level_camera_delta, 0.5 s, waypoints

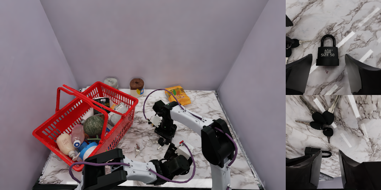R 163 763 393, 1 100 -1, 49 1 87, 39. L 202 769 287, 58 44 68, 76 1 -65, 72. Camera 826, 1 72 70, 100 -1 0

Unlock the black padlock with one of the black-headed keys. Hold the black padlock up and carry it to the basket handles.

R490542500500499500501 L500524503500500501501
